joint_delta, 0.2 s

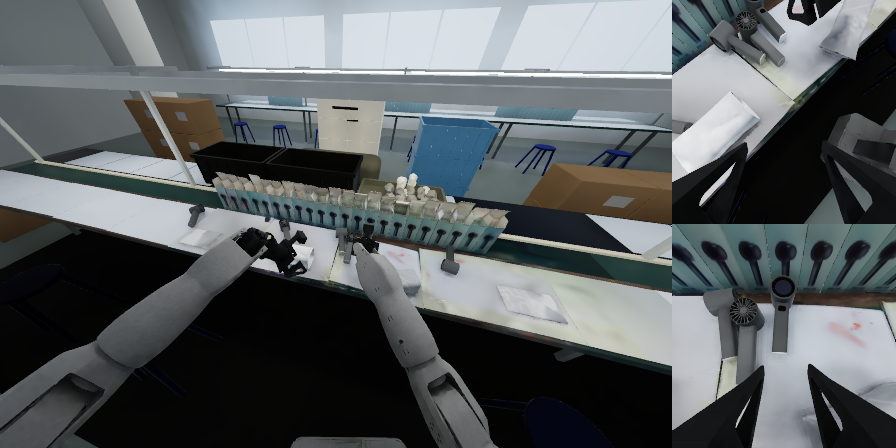R joints -22 1 21 85 -47 -49 -59, 717 -67 112, 67 -16 -73, -24 -97 0, 51. L joints 30 52 -38 -101 20 50 47, 599 200 162, 29 -50 -82, -87 -50 0, 89. Torso joints -307. Base. Camera 155 61 724, 77 0 -64, 1 -100 1

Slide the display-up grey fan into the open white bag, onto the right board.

R478515500440507526500495 L499500500500500500499500
